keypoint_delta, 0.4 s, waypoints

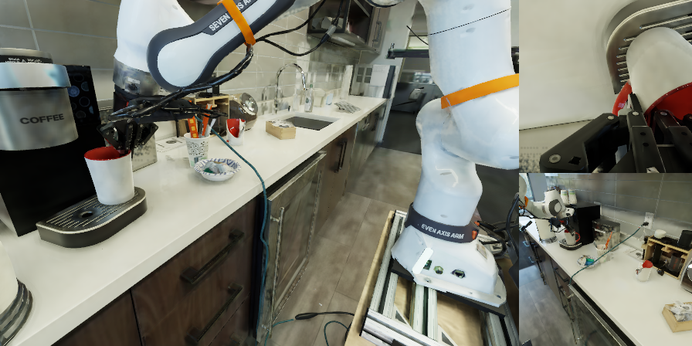R -303 214 558, -33 94 13, -53 -7 -85, 8. Camera 351, 2 40 92, 100 -5 0

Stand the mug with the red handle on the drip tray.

R500502500510501511496499488
